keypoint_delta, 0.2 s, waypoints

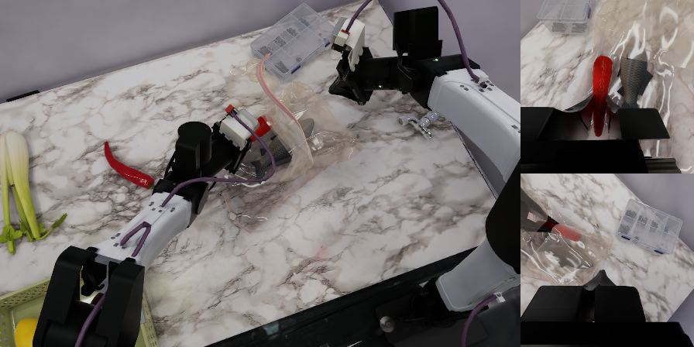R 150 609 402, -72 58 37, 43 -4 90, 0. L -48 703 320, 57 43 71, 75 9 -66, 25. Camera 743, -1 95 33, 100 1 0

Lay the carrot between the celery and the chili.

R499503496496501489496503490 L480468486485494517523498483
